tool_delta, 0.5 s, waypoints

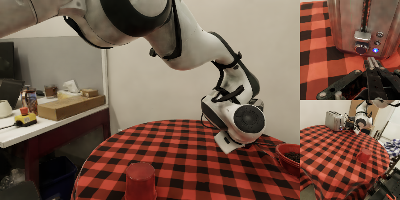R 363 328 656, 36 54 76, 90 0 -43, 0. Camera 384, 0 24 97, 100 -1 0

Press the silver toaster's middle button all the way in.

R514508514500501500501
